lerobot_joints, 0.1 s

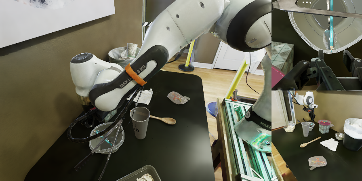R joints 24 47 -4 -83 -2 135 26, 706 256 147, 11 -3 -99, 8 100 -2, 40. Camera 359 558 645, 32 -74 -60, -93 -38 -2
{"j1.pos": 24.1, "j2.pos": 46.8, "j3.pos": -4.2, "j4.pos": -82.6, "j5.pos": -1.8, "j6.pos": 135.2, "j7.pos": 26.3, "grip.pos": 46}

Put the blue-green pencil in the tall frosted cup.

{"j1.pos": 25.1, "j2.pos": 49.0, "j3.pos": -4.7, "j4.pos": -80.3, "j5.pos": -2.4, "j6.pos": 135.1, "j7.pos": 27.9, "grip.pos": 45}
